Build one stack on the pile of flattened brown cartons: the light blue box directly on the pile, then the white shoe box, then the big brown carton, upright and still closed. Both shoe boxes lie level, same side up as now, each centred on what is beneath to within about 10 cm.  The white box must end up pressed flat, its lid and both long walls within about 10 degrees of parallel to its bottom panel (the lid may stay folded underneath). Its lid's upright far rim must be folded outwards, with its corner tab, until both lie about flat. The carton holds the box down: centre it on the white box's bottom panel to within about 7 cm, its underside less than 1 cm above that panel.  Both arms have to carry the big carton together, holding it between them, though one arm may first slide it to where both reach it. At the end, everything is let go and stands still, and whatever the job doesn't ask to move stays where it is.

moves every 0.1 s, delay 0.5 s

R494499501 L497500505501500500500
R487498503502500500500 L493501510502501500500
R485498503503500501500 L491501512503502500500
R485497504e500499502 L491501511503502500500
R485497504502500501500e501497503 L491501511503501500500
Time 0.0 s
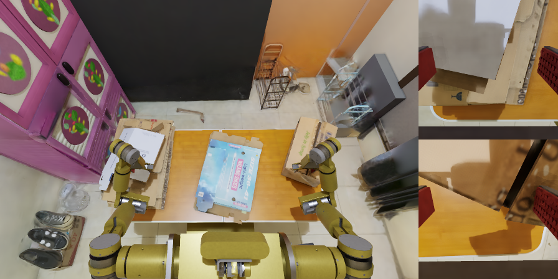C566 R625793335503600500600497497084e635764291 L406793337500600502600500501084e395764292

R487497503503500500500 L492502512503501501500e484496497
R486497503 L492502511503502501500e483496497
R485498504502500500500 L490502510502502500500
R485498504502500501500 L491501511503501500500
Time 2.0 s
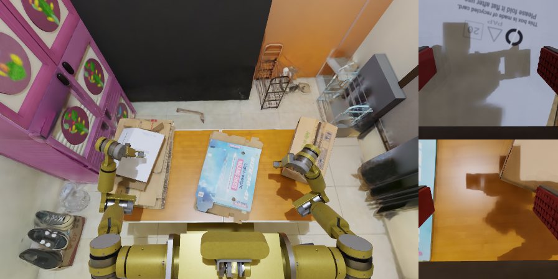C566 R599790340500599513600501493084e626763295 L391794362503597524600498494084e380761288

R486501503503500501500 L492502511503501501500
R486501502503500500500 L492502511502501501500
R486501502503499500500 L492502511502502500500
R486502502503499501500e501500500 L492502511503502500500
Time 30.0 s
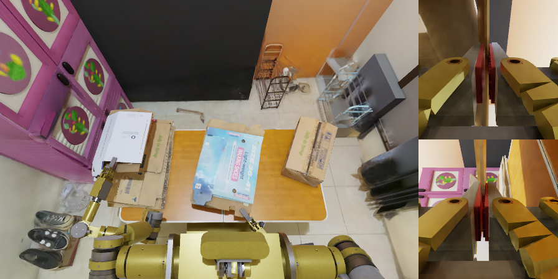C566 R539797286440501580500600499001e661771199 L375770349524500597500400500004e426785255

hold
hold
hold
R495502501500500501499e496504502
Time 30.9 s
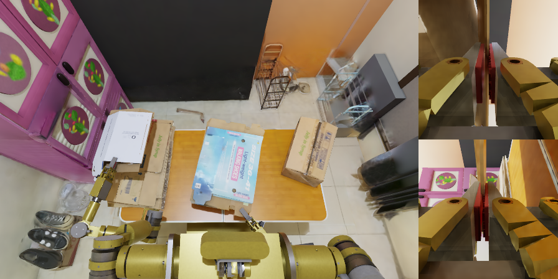C566 R539797287441501580500600499001e660772200 L375770348525501597500400501004e427785256

R405508530501486502499e439528565
R403500530501484501500e437518571
R407493528502484500499e439506572
R417487525503486498500e443497567
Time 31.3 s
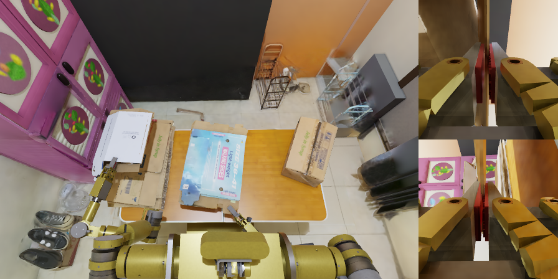C566 R520805292433500574496600497001e648782209 L375770348525501597500400501004e427785256

R431486519504488497500e452490557
R449487514503492498500e463488543
R470490508502495498500e478491526
R488495503e492496510
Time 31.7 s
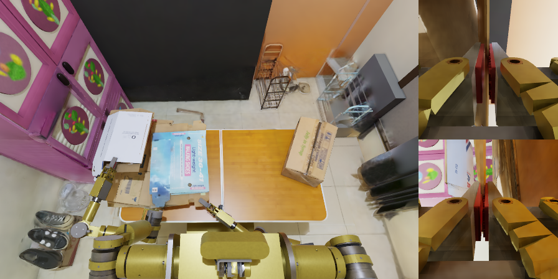C566 R480810303418499557496600495001e624791235 L375770348525501597500400501004e427785256

R498498502
hold
hold
hold
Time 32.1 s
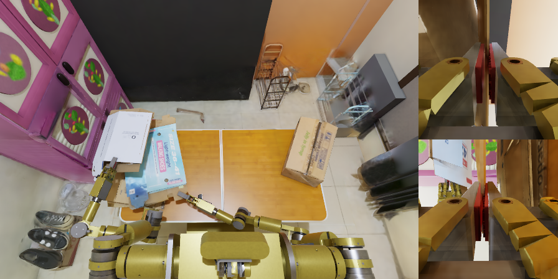C566 R454806310410500544500600499001e607789256 L375770348525501597500400501004e427785256

R493501501e492498503
R477503502500498500500e477492512
R466503503500496500500e466487519
R471500503501496500500e471487516
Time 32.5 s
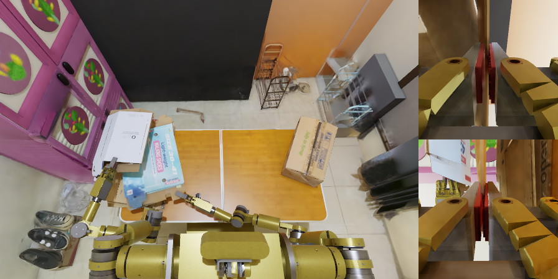C566 R453805310409501543500600499001e604788258 L375770348525501597500400501004e427785256

R486498501e486494507
R497498501
hold
hold
hold
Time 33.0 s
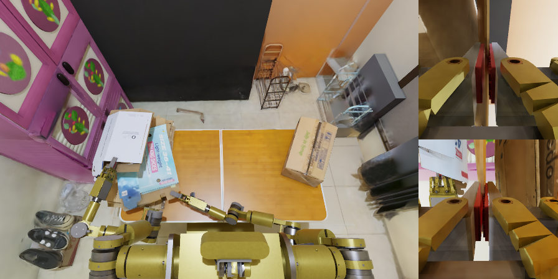C566 R443807311408501539501600498001e597785263 L375770348525501597500400501004e427785256

R500503500 L503502495
R500506500 L506505491
R500507500 L507507490499500501496
R500506500 L507507489
R500505500 L506506490e508497504
R500506500 L506506490e508497507
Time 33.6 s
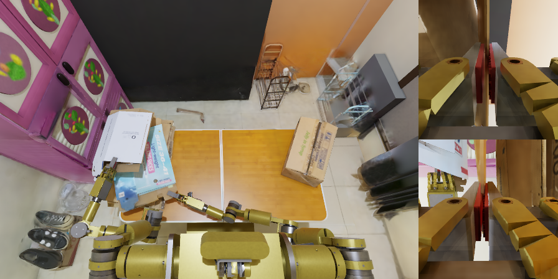C566 R441807311408501538500600499001e594783264 L375770348524500597500400500004e427785255

R500507500 L506505491500500501496
R500507500 L507507490
R499506500 L507507489
R499505500 L506506490e507497505
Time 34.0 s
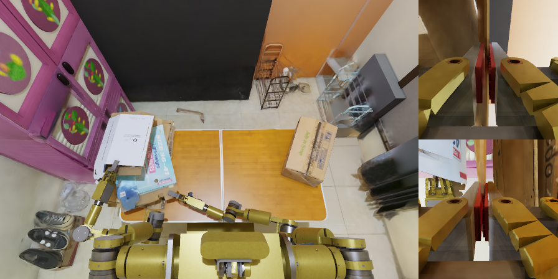C566 R442810311408501538501600499001e593783265 L378774343524502597501400502004e430785254

R500506500 L506506490e507496509
R500506500 L505505491500500501496
R500506500 L506506490
R500507500 L507506489
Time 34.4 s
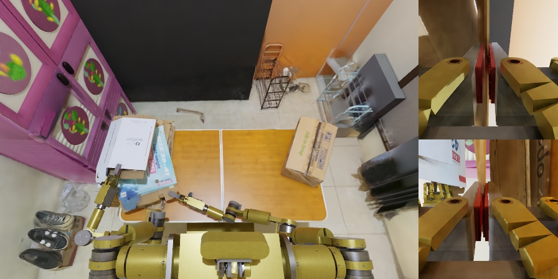C566 R442813311408501538501600499001e592783265 L381775340524502597502400501004e433784254

R500506500 L506506490e507496508
R499503500500500500516 L506507490500499501496e505495512
R500501500500500500516 L505505491
R500500500500500500515 L507506490499500501496
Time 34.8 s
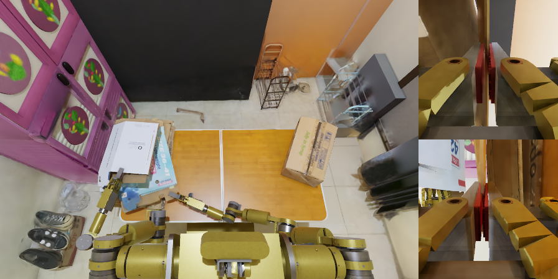C566 R442815311408501538501600499001e590782266 L383778336525502597503400501004e436783255

R500500500500500500505 L507506489e502497507
L506506490e501496512
R500502499499500498516 L504505492
R501503499498499495516 L506506490
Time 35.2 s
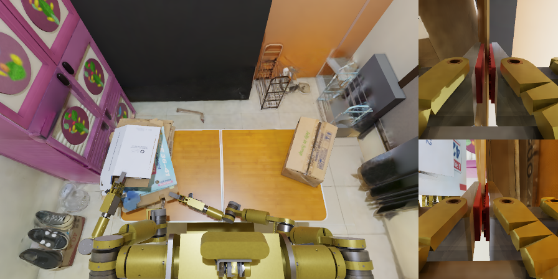C566 R441816311408500538500600499007e589781266 L386781331524503597504400502004e438782256

R501502500497499494512 L507506489e501497509
R501502500498499494500 L507507489500500501496e499496514
R501501499498499495500 L504504492
R501502500497499494500 L505506491
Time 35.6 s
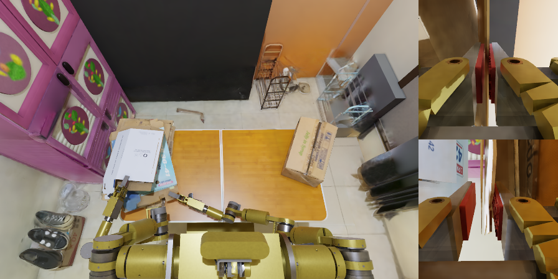C566 R441816311408501538501600499017e589781266 L390783327525504597505400503004e440781258

R501503500497499493500e505502499 L506507490499500501496e498497510
R501501501498499494500e503502497 L506508490e496496515
R501502500497498494500 L504506491
R501501500498499495500 L504505493
